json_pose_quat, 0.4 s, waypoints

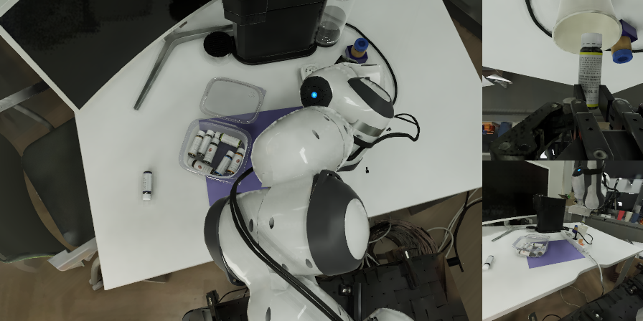R 617 -272 197, 37 -63 -68, 86 51 0, 21. Camera 182 156 1163, 28 -6 -96, -22 -97 0
{"arm": {"position": [0.617, -0.272, 0.197], "rotation": [0.344, 0.456, 0.796, -0.198], "gripper": 0.021}}

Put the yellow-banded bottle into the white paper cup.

{"arm": {"position": [0.634, -0.287, 0.198], "rotation": [0.368, 0.451, 0.785, -0.213], "gripper": 0.000}}
